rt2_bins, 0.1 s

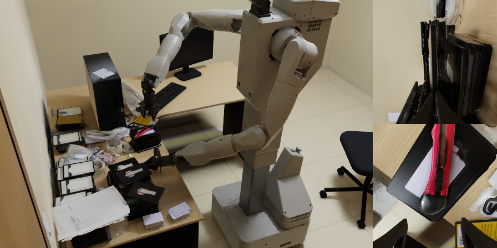R 584 -264 169, 8 6 -99, 66 -75 0, 58. L 700 13 72, 99 -11 -3, -3 0 -100, 3. Base. Head 0 50. Camera 1002 1487 1349, -29 -77 -56, -94 35 0

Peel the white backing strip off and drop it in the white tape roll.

0 129 136 127 128 127 119 85 120 122 136 125 125 124 255 128 128 128 128 128
